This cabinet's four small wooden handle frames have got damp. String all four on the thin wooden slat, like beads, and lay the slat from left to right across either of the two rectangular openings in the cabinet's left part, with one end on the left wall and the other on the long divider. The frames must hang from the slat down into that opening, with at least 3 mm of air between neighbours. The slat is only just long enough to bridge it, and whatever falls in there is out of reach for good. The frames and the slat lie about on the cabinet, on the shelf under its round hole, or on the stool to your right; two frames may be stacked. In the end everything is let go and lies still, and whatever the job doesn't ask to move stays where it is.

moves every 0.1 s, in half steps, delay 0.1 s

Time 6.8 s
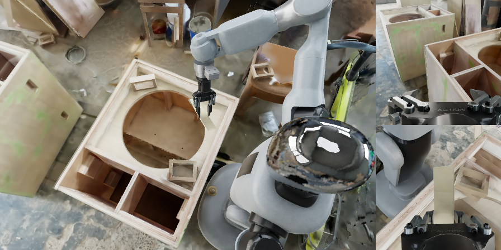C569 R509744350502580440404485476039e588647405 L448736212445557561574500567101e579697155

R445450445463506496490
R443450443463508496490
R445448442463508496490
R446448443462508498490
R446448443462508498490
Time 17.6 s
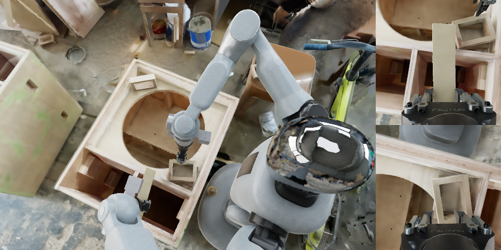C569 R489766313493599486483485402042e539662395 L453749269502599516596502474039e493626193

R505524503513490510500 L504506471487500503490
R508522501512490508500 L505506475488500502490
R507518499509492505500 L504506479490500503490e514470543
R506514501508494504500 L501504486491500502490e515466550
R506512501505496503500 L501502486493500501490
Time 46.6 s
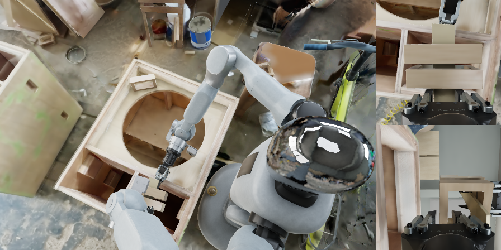C569 R459761276457501410500400499031e531693392 L456752260500600500596500473039e499612213

R505502516
R511502532
R511502548
R512500547
R508500529e504482505
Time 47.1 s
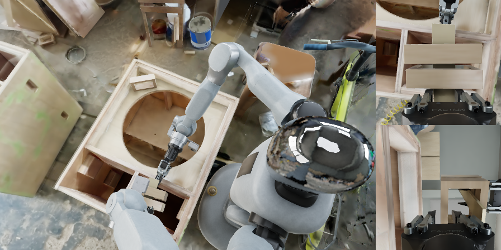C569 R461761282457501410500400499031e533692394 L456752260500600500596500473039e499612213

R507500525500500500510e498482501
R510498525500500500510
R508500529500500500507
R506500521
R503500516
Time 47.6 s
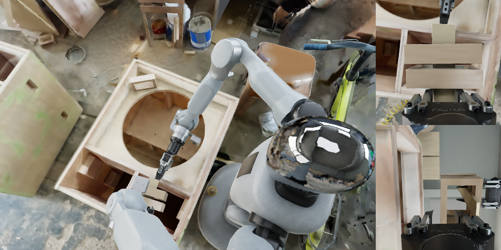C569 R463761289457501410500400499041e535689396 L456752260500600500596500473039e499612213

R501500517
R501500517
R501500514
R503500513e497488500
R503500513e496488498
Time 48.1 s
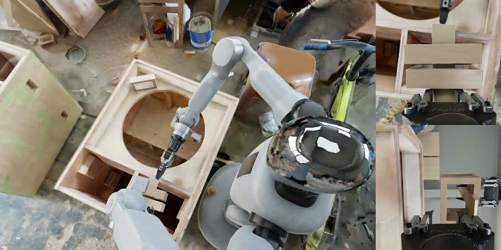C569 R464761292457501410499400500041e537688397 L456752260500600500596500473039e499612213

R502500512
R499500508
R499500506
R499500506
R501500504
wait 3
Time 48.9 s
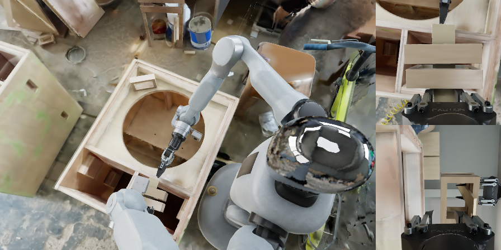C569 R464761294457501410500400499041e538687398 L456752260500600500596500473039e499612213

hold
R500500513496506495500
R502498524491510489500
R506500539486514480500
R508500548484518477500 Le505492519
R509502552483520475500 L500500500499508498490e505492522
R510502551481520474500 L499500498498516501490
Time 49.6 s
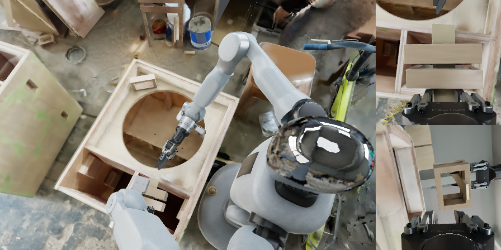C569 R463760303446499416487401510041e543687401 L456752260500600500596500472039e499612214

R510502551481520474500 L500500500500520500490
R510500551483522475500 L503500500500520500490
R509498552481520477500 L501500502500524500490
R509496552480520475500 L503500500500528500490
R506500557483520475500 L503500500500534500490
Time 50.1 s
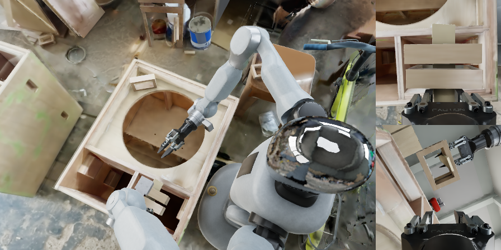C569 R465760318431499428469410531041e555686407 L455752260499600500589501454039e500611215

R507498556483520475500 L503500500500540497490
R504500562483520475500 L504500502500546497490
R505500563481520477500 L500500503500548500490
R503500570482520478519 L503500503500552500490
R503502570482518478519 L504502502502554499490
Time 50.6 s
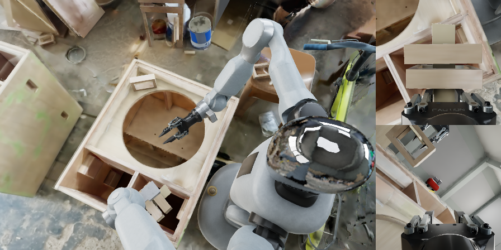C569 R466761337418506443458427553046e566681410 L455751260499600499559500419039e499612214

R501500546489512486513 L507502502502534499490
R500502544491512486500 L507502502500534497490
R498504558486514480500 L504500502500548497490
R497502554489512486500e543494506 L503500503502538499490
R497500554490512488500e546500506 L503500503502536499490
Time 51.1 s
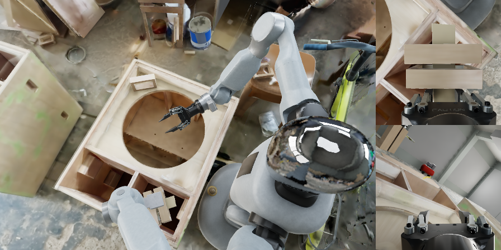C569 R466762350413512452455439565059e574677412 L455752260499600500529500404039e498613212

R496504568486516483500 L504500502500544500490
R495502561489514486500 L504500502500540500490
R494504562490512488500 L507502502500538497490
R496506568487512484500e547504503 L505502503500540497490
R495504573490514485500e554510503 L504502502502538499490
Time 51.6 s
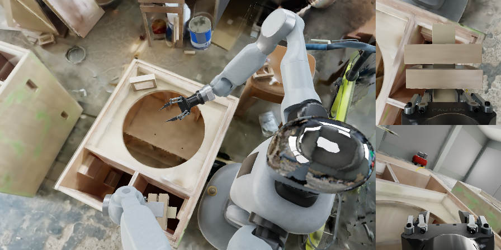C569 R465764366410521461456455578059e583675412 L455752260499600500488499401039e497616207

R492502576489516486500 L503500503502534499490e488522466
R490504570489514486500 L507500502500534497490
R491506577490514485500 L507500502500534497490
R495510576489514483500e533508499 L504500502502530499490
R494508578490514485500e533512499 L504502502502528499490
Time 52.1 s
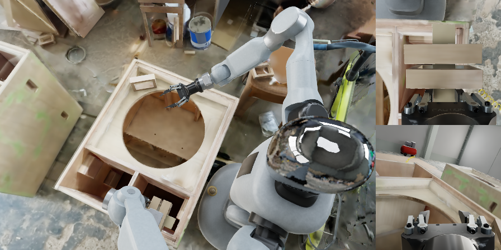C569 R463765385409530470461470587059e591675413 L455751260499600500459500409039e494620201

R492504579489514486500 L505502503500528497490
R494504546494508492500 L507502502499516498490
R494502549495508491500 L504500502499512498490
R494506559489512486500 L504500499499516498490
R489502579489514486500 L504500499500520497490e527448565
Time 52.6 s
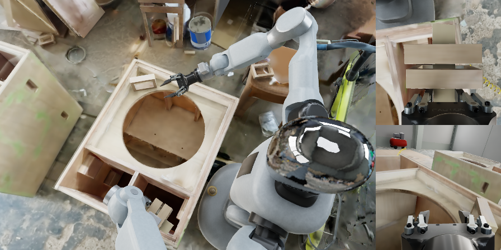C569 R463767398410537475467481592059e594676412 L455752261500600501445500417039e493622198

R492500548495508491500 L501498492497512500490e525454559
R493500545495508491500 L500500490497508500490
R494502546491508489500 L502502496499510498490
R492502553492508491500 L505500496499510498490
R491502543494508492500 L503500495497508500490
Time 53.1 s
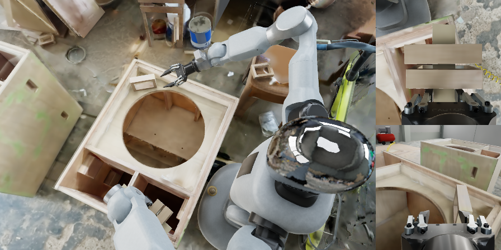C569 R462768413413545480474492596059e593675412 L455752261500600501435501424039e497615208

R496502529496506493500 L503500495
R498502523498504494500 L505500496499504498490e515478537
R495500519497502497500 L503500495499506498490e518476545
R495500517497502497500 L501500492
R497502513497502497500 L503500495499504498490
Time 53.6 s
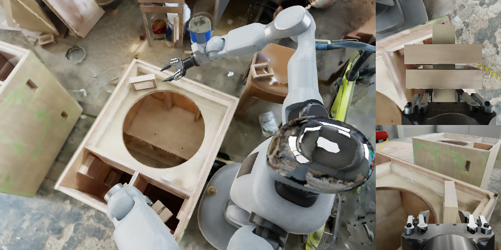C569 R461769420414548483478496597059e592674412 L455752261500600501431500427039e499612214

R498502510497502497500 L503500497e514482540
R498502510497502497500 Le520476553
R498504507 L498498491497502503490
R498504507497502497500 L499500493
R498504507 L504500499499504498490e514486540
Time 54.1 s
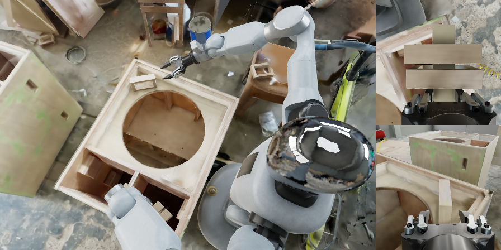C569 R461769422415549483480498598059e591674412 L456752260500600501430500429039e501610220

Le514486545
L496500495
R499502496
R499502496
hold
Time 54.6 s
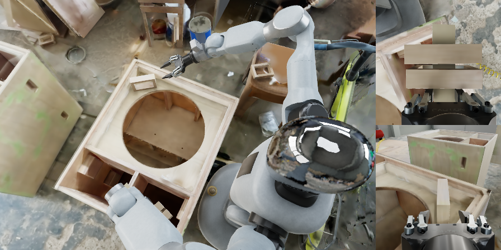C569 R461769423415550483480499598059e591674412 L456752260500600500429500430039e502608223

hold
hold
hold
hold
hold
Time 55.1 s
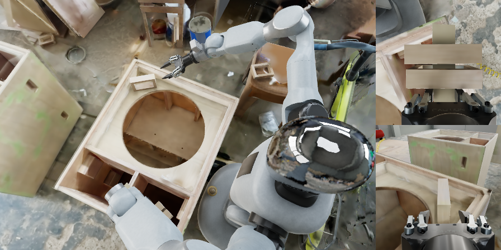C569 R461769423415550483480499598059e590675413 L456752260500600500428500430039e502608224

hold
R482508497
R467514494
R461516493
R467518501
R481512502
R484510503
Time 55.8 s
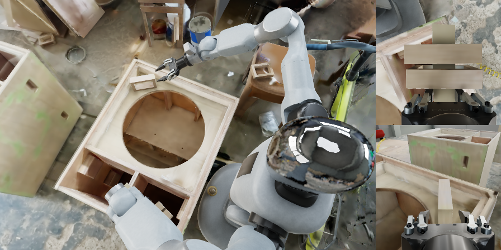C569 R453773421415550483480499598059e581676412 L456752260500600500428500430039e502608224

R481508502
R482508500
R490504503
R493504504
R491504502
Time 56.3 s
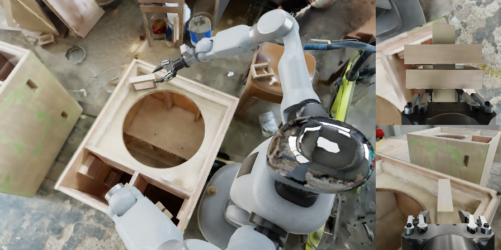C569 R450775420415550483480499598059e578677412 L456752260500600500428500430039e502608224

R490504500
R490504503
R490504503
R490502500
R493502501
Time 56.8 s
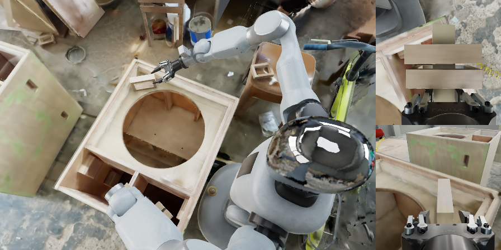C569 R448776420415550483480499598059e575678412 L456752260500600500428500430039e502608224

R495500504
R498498504
R498498504
R500498503
R500498503
hold
R500498503500500500460
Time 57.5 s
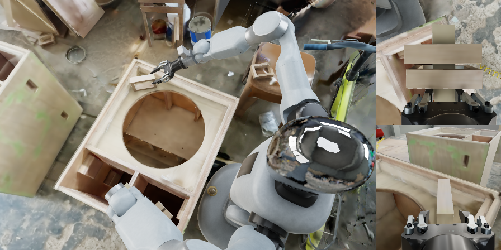C569 R447777420415550483480499598059e575678412 L456752260500600500428500430039e502608224

R497498503500500500460
R498476501500500500460
R499452498500500500469
R496428473500496500469
R493422444500492500469
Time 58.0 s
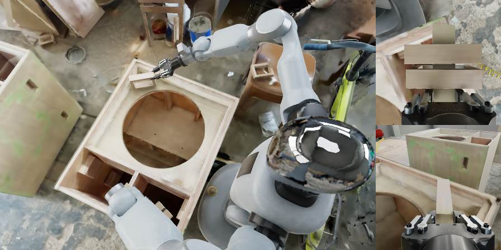C569 R447771420415550483480499598031e577676412 L456752260500600500428500430039e502608224

R491444422498490501490
R492470421498490501490
R495488421499490498490
R498490453500494500490
R497488448500492500490
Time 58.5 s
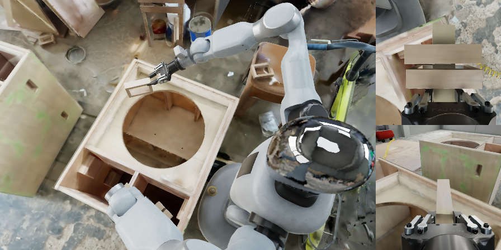C569 R445761402417550476472499596031e580670412 L456752260500600500428500430039e502608224

R494488438500492500490
R492484421498490501490
R495490447500492500490
R495488450500492500490
R492484439500492500490
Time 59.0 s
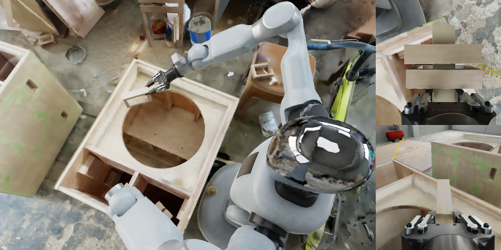C569 R444759391418550472467499595031e579668411 L456752260500600500428500430039e502608224

R493482418500488500490
R495486447500492500490
R495488450498494501490
R493486441500492500490
R493482418499488498490
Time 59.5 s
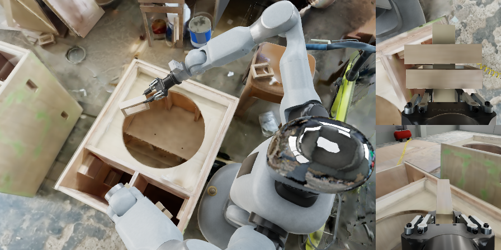C569 R442756377420550467462499592031e576667411 L456752260500600500428500430039e502608224

R494486448498492501490
R495488450498494501490
R495488440500492500490
R494486417500488500490
R495488450500494500490
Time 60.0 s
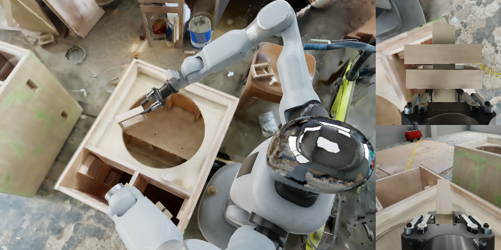C569 R441753362422550461455500589031e571665409 L456752260500600500428500430039e502608224

R496488451500494500490
R495486440500492500490
R494482420500488500490
R498488450500492500490
R496488451500492500490
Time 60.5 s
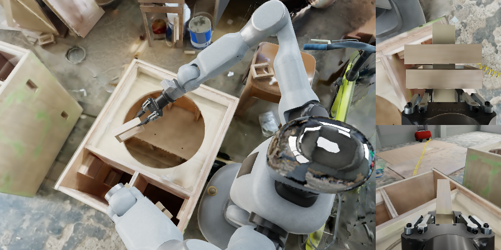C569 R439750346426550455449500586031e565663407 L456752260500600500428500430039e502608224

R495486440500492500490
R494482420498490501490
R498490450498494501490
R498492453500492500490
R495490440499492498490
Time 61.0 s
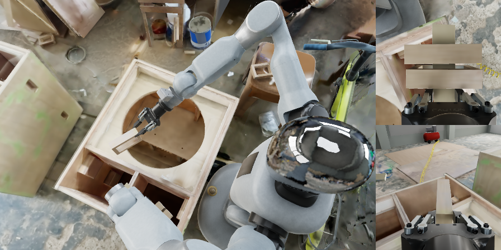C569 R438748334428549451444500583031e559661405 L456752260500600500428500430039e502608224

R492484421500490500490
R499492452500492500490
R501494450499492498490
R496492441499492498490
R494486423500490500490
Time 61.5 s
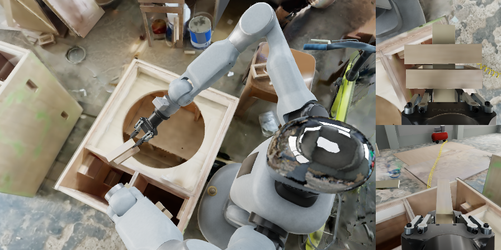C569 R437745321431549446439501579031e553660402 L456752260500600500428500430039e502608224

R496492454
R499492454500494500490
R499494452500494500490
R499490444500492500490
R499494457500494500490
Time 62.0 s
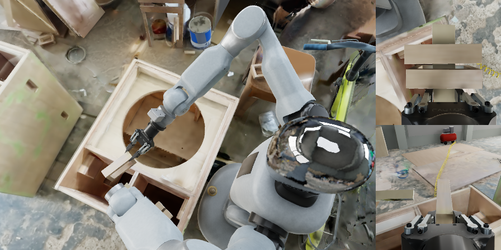C569 R435742307434549442434500575031e546659398 L456752260500600500428500430039e502608224

R498496468
R497496477500496500490
R498496478
R496496483
R499498486
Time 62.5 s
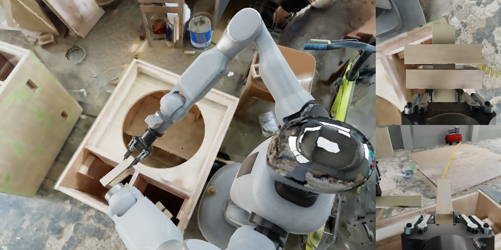C569 R435741300436549440432500573031e542658396 L456752260500600500428500430039e502608224

R500498487500498500490
R501500489
R501500489
R498498488499498498490
R498498488
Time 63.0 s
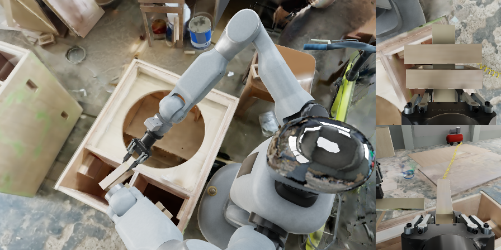C569 R434741297437549440431500572031e540658395 L456752260500600500428500430039e502608224

R499500496
hold
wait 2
R514504486
R528508472503498500490
R542510460
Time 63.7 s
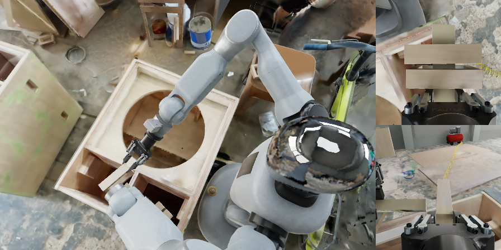C569 R435741296437549440431500573031e540658394 L456752260500600500428500430039e502608224

R544508456
R543504457
R546504455
R543502455
R545502453
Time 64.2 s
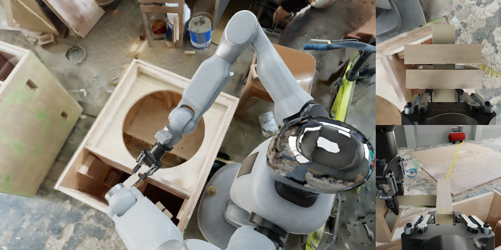C569 R445743286437549440431500572031e538658393 L456752260500600500428500430039e502608224

R545502453
R546502455
R541502459
R537502462
R527502470
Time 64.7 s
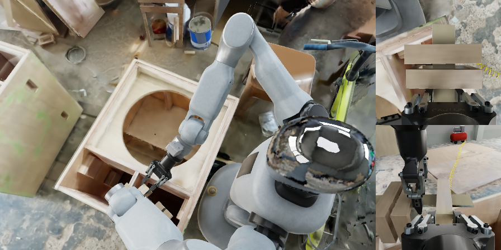C569 R454744277437549440431499572031e535658391 L456752260500600500428500430039e502608224

R522502477
R514504486
R510506490
R505504496498500501515
R503502497498500501515
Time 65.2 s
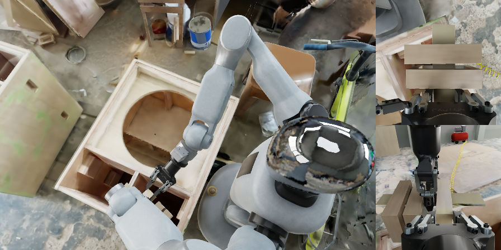C569 R457744273437549439430500572032e533659390 L456752260500600500428500430039e502608224

R504502499500500500513
R503504500502500499505
hold
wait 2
R516490513
R529480526
